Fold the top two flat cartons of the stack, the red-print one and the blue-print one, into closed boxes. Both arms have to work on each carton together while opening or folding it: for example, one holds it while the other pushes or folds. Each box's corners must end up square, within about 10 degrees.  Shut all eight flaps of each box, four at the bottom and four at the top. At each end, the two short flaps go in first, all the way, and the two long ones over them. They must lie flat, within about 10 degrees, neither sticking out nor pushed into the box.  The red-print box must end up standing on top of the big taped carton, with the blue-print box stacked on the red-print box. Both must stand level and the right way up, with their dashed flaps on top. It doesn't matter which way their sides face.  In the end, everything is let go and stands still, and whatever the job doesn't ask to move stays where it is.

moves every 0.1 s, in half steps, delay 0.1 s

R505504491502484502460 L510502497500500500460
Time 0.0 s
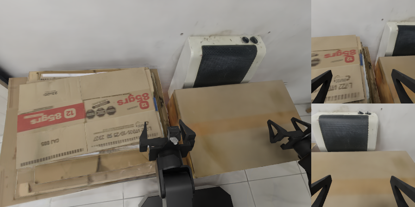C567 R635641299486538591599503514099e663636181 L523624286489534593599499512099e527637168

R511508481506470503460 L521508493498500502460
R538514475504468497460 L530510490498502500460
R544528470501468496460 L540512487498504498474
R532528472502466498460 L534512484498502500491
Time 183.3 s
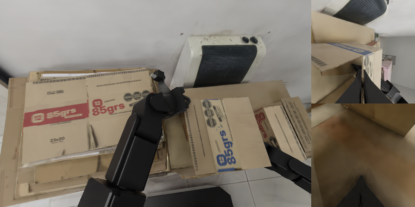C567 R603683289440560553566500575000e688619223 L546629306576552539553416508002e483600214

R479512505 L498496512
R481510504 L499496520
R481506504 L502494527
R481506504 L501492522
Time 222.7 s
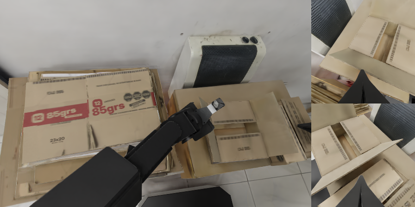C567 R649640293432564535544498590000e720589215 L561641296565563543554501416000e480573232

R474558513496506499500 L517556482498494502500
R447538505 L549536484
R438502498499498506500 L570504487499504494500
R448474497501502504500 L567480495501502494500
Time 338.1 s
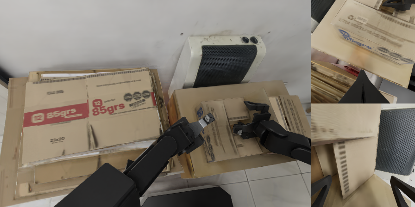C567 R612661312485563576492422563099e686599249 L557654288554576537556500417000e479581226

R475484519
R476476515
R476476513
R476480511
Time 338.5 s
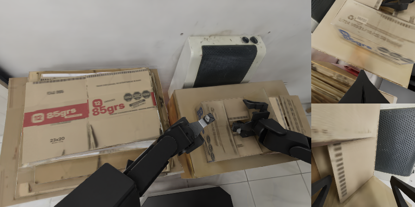C567 R612661314485563577492422562099e685599250 L557654288554576537556500417000e479581226

R477482509
R477482507
R477482509
R477482509
R477486505
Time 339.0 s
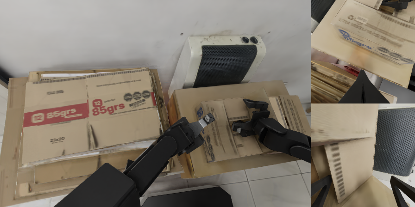C567 R611660314485562577492422562099e685599250 L557654288554576537556500417000e479581226

R484494500
R494498499
hold
hold
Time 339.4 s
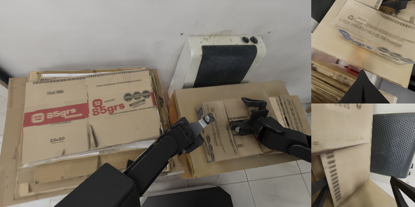C567 R609659315484562577492421561099e684599251 L557654288554576537556500417000e479581226

R500496498
R500490498
R500486500
R504484503
R507484505
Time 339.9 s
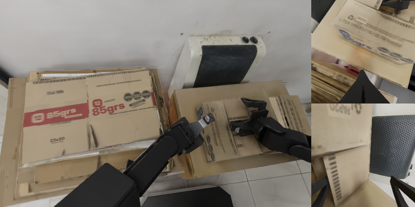C567 R608658314483562577492422562099e683598251 L557654288554576537556500417000e479581226

R510484503
R511488506
R513492506
R517496508
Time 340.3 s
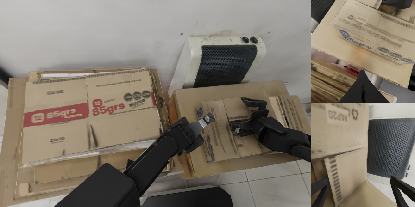C567 R606656313482562577492422562099e684598252 L557654288554576537556500417000e479581226

R517498506
R517498506
R517498508
R517498506
R515498506
R512500504
R504500503
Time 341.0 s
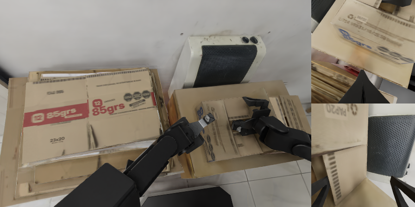C567 R608656314483562577492421561099e684597252 L557654288554576537556500417000e479581226

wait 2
R502500500
R502502498
R501502496
R501504494
R502502488
R502498482
R502488468
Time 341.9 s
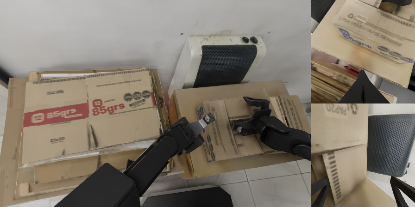C567 R609655314484562577492421561099e685597251 L557654288554576537556500417000e479581226

R502478456
R497468459494498501500 L510500485502496498500
R494464467490498501500 L520500470504492497500
R493474475480496499500 L540500441503492492500
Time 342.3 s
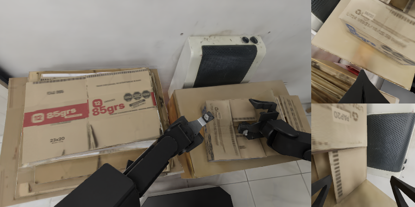C567 R610650308486564576492423563099e689595251 L556653290551575541560503420000e479582225

R494484483470496498500 L555508421502492488500
R501490490468498496500 L560508413502492486500
R501498490466500495500 L557502419504490488500
R503502490465500493500 L555500423504490488500
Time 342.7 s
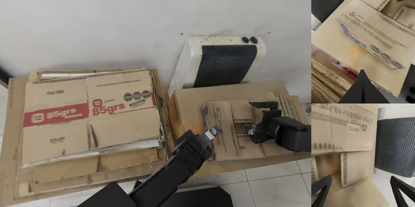C567 R609648303485580558489440579099e690590253 L562654280550571550568504427000e478588220

R505506493465500493500 L557498421504490486500
R499502496467500493500e479492517 L557500423504490486500
R493506491465500493500 L561500419502490486500
R482508487464500497500 L565500422502490486500
